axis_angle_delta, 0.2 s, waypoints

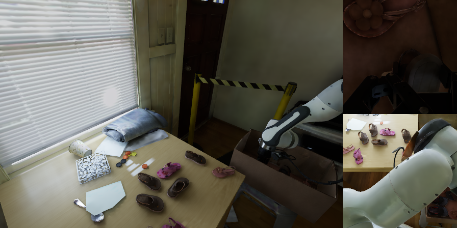R 492 -129 -72, -14 31 -94, 6 95 31, 59. Camera 176 702 754, 73 -45 -52, -51 -86 3

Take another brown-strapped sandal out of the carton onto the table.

position: -0.7 0.0 8.0; rotation: 0.43 0.90 -0.11 0.9; gripper: 1.9
